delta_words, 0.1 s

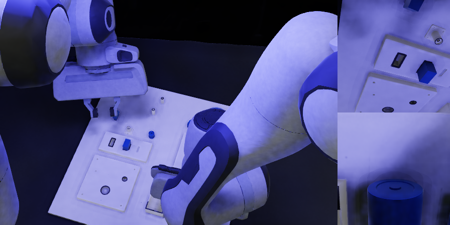R 60 922 341, -6 98 -20, 97 0 -26, 41. L -142 845 542, 6 77 -64, 100 -2 8, 28. Camera 958, 0 84 54, 100 0 0

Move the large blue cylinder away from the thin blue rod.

R right 0 tipaway 0 open 2 L left 30 up 33 away 13 tipnear 1 ccw 12 open 2
